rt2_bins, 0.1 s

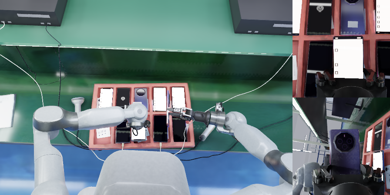R 484 -144 249, 19 97 -12, 17 -15 -97, 77. L 470 4 72, 21 1 -98, 6 -100 0, 78. Camera -6 -39 1314, 47 0 -88, 4 -100 1

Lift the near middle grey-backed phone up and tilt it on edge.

0 129 128 129 133 129 128 150 128 125 127 128 128 128 150
